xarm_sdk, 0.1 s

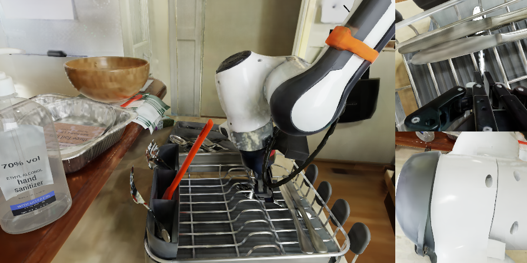R 426 92 65, -30 -18 -94, -14 98 -14, 9. Camera 405 600 472, 35 -82 -45, -92 -40 3
arm.set_servo_cartesian([426.1, 92.0, 65.4, -171.5, -18.6, -174.4])
arm.set_gripper_position(86)

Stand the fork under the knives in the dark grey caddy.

arm.set_servo_cartesian([433.1, 93.2, 73.9, -171.5, -15.5, -171.9])
arm.set_gripper_position(0)
